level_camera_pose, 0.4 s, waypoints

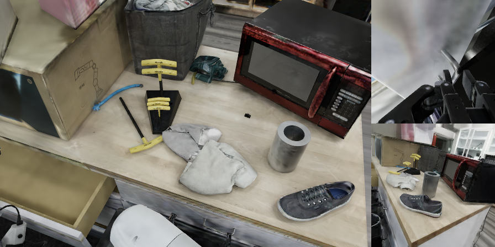R -680 970 408, -49 44 75, -21 78 -59, 22. Camera 854, 0 76 66, 100 1 0
R330743352451544575479578441022

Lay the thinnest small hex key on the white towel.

R338739344445545571477574436022
